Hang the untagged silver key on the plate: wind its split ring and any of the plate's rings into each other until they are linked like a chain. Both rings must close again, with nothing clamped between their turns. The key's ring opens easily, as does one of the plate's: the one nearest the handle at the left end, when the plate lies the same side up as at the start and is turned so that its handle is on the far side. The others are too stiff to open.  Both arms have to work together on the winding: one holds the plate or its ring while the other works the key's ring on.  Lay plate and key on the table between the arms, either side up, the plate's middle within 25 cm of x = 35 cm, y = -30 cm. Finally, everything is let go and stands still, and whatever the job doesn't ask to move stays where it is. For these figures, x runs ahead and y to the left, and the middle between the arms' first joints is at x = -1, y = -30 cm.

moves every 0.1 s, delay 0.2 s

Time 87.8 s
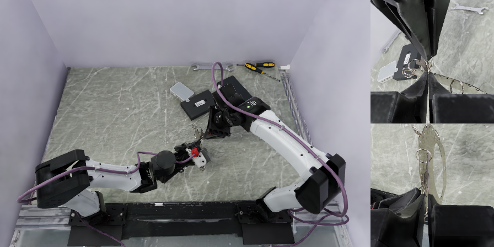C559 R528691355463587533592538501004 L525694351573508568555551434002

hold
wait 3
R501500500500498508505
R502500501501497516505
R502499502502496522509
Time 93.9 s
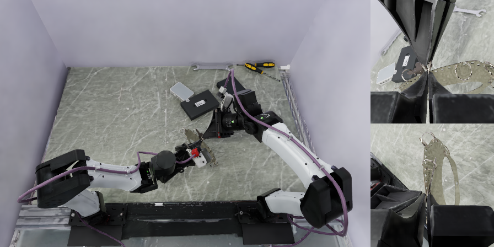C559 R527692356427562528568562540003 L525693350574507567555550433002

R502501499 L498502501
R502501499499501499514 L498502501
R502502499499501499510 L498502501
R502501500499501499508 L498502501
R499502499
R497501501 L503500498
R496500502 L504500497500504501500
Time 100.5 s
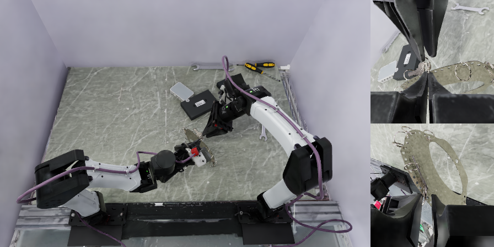C559 R528694359443582507581558490013 L524693351573508568556550434002

R497503501
R497503500
R498502499
R499502498
R500502498
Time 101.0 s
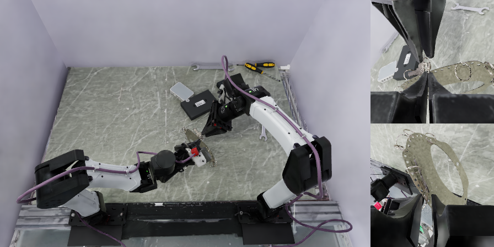C559 R527694360442581508581558491013 L524693351573508568556550434002

R501502498
R501502498
R501502498
R501502498
R501502498
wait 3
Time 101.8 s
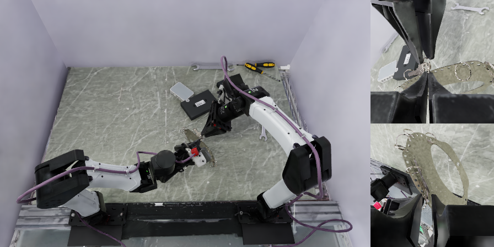C559 R527695359442581508581558491013 L524693351573508568556551434002

hold
R500500500500500500486
R500500500500500500486
R500500500500500500493
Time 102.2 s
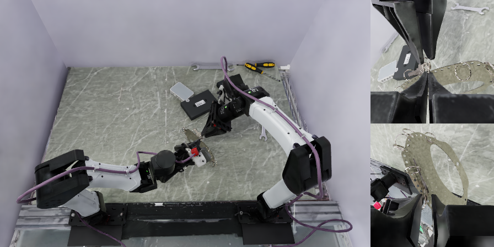C559 R527695359442581508581558491007 L524693351573508568556551434002

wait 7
R500500500501499499497 L500500503
R500500500502498499497 L499500506
R500499500505496498497 L499501506
R499499500506495497497 L499501508
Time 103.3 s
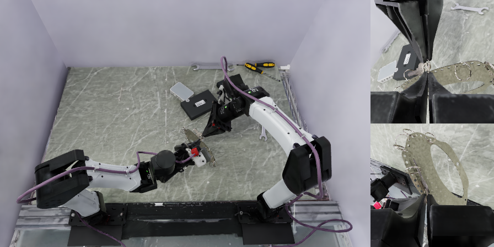C559 R527695359443582508581558491003 L525693351573508568555551434002

R499498500510491495497 L499501508
R499496500514488493497 L498501508501499500500
R498494501516486492497 L498499507
R498491501518485492497 L497497508
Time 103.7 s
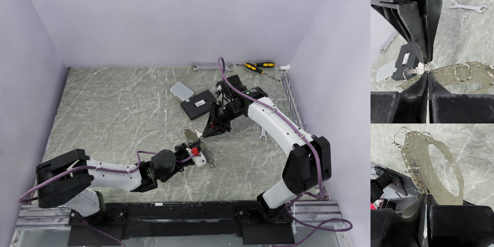C559 R527696359446584509584554498003 L525695351574510567554551433002

R498489502519485492497 L497495509503498498500
R499487501519484493497 L497494509503498498500
R500486501519484493497 L497493509503498498500
R500485500519484493497 L497491509503498498500
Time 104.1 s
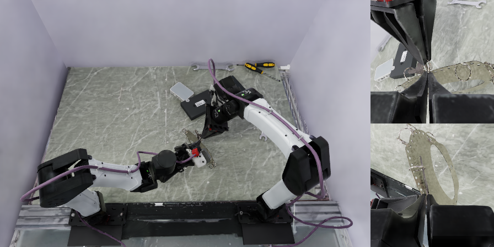C559 R526698359452587514588546516003 L524697351574511566553551432002

R499484501519485493497 L497490509503498497500
R499484501519485493497 L496491510503498497500
R500485501519485493497 L495491510504498497500
R500485501519485493497 L495491511504497497500
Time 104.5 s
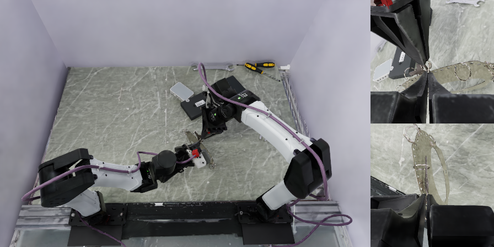C559 R526697358457588520587535534003 L525698351575512565552552432002

R500485500519485493497 L495492512504497498500
R501486500518486493497 L495493512503497498500
R501488499518486493497 L495495512503497499500
R501490498517486493497 L495497511502497499500
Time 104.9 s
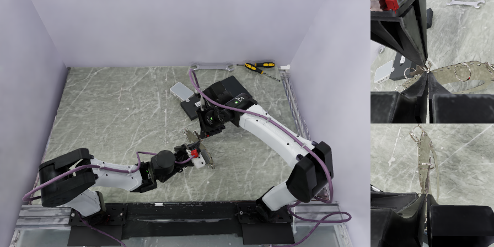C559 R525696358461588528584521550003 L524697352575510565552552432002

R502492497517486493497 L494498511502497500500
R501492498516486493497 L494498511502497499500
R501492499512489495497 L494497511502497499500
R502492499508493497497 L494497511502496499500
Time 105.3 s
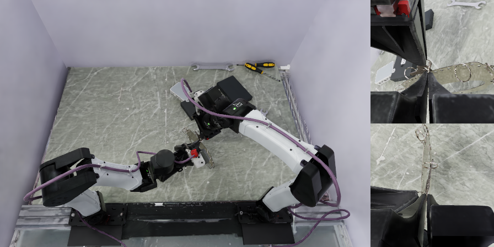C559 R524695358463586536577507563003 L524698352576509565551553432002

R502492499505496499497 L494497511502496500500
R502492499504497501497 L495497509501496500500
R502492499503498501497 L495497509501497500500
R502492499503499501497 L495497508501497499500
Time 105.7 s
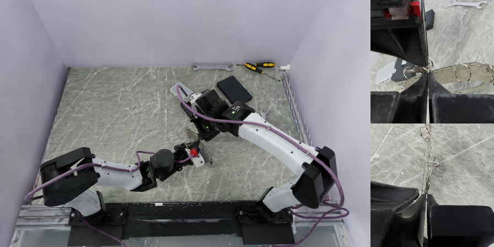C559 R524695358464585537574502567003 L524698353575509565552553433002

R503493499 L496497507501497499500
R503495497 L496499506
R502498496 L496502505
R502501496 L496504504499497502500
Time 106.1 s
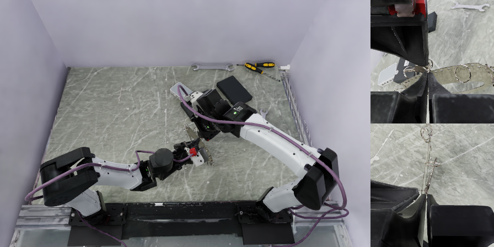C559 R524693358462583540574501568003 L524696354575506565553553434002

R502502496 L496505504499497503500
R502502496 L496505504499498503500
R502502496 L496505504499498502500
R502502496 L496505504499498502500
R502502496 L496505503499498502500
R502502497 L497505503499498502500
R502502497 L497505503499498502500
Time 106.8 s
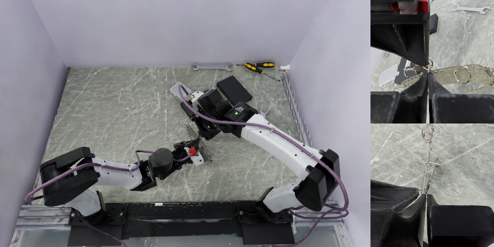C559 R524693359462583541574500568003 L524695354575505566553553434002

R501502497 L497504503
L500500500
L502498498
L502498498
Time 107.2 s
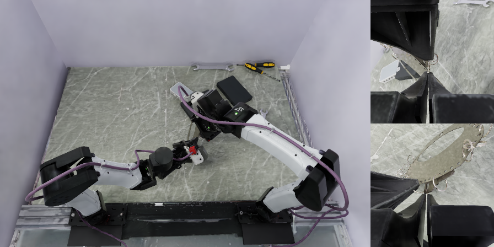C559 R525693358463584540573500568003 L523697355574508567553554435002

L502498498
L502497498
L502497498
L502497498
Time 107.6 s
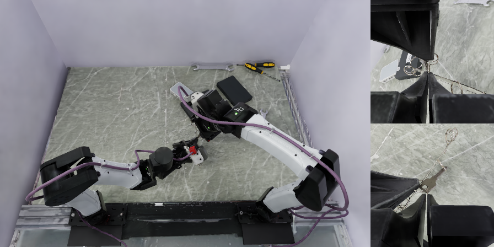C559 R525693358463584540573500568003 L523697355574509567553554435002

L502497498
L502497498
L502496498
L502496499
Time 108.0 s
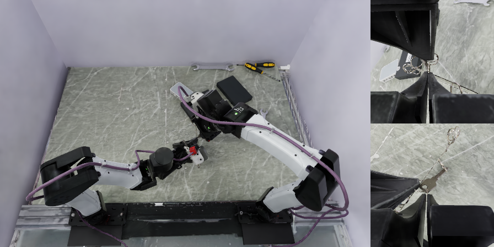C559 R525693357463584539573500568003 L523698355573509567554554435002

L502496499
L502497499
R500500502499500499497 L500496501505501504500
R500500502498500498497 L499496502510501508500
R500500502497500497497 L499495502515502512500
R499499503496500496497 L499495502517502515500
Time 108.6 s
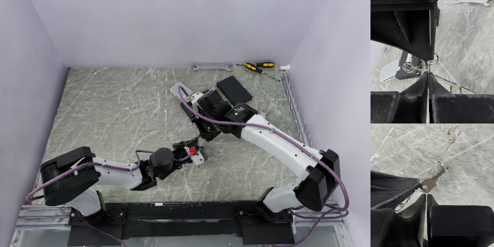C559 R525693357463584539573501568003 L523697355573509567552556436002

R499500503495500495497 L499495502518502516500
R498502503494500494497 L499496502519501517500
R498503503494500494497 L499497502519501517500
R499503502494500494497 L499496502520501517500
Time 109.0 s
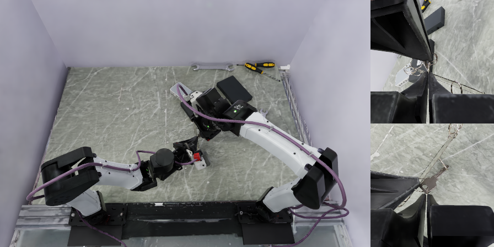C559 R524692357465586537573500568003 L523697355574508567542572444002

R499503503494500495497 L499495502520501517500
R499503502494500495497 L499494501520501517500
R499503502494500495497 L499494501520501517500
R499504501493499495497 L499494501520502517500
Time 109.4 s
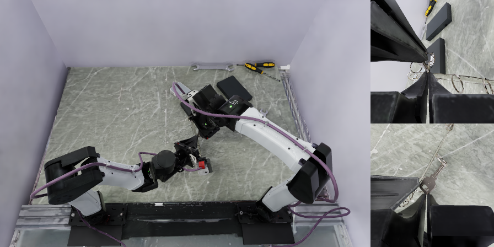C559 R524692358469589534573500568003 L523697355574509567529586457002

R499504501494499496497 L499494501516502512500
R499504500495499497497 L499495500511501508500
R499504499496499498497 L500495499507501503500
R499504499496499498497 L499495499504501501500
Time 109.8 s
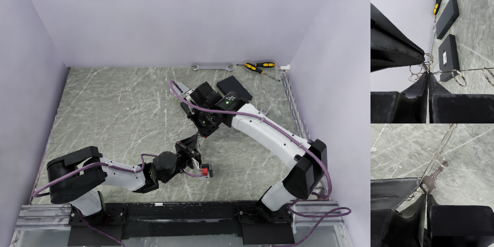C559 R524692358471590532574500568003 L522696356573510568516594469002

R499504499496499498497 L499496499503501500500
R499504499497499498497 L499496500
R499504499 L499496499
R500504499 L500495499
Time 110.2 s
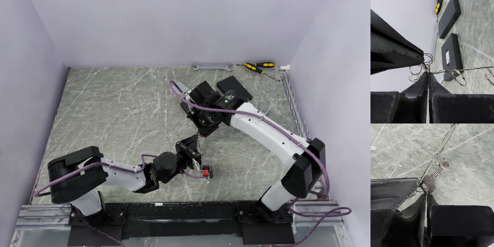C559 R524693358472591530573500568003 L522696356573510568514595471002

R500502499 L501494500
R501502499 L501494500
R501502499 L501494500
R501502499 L501494500
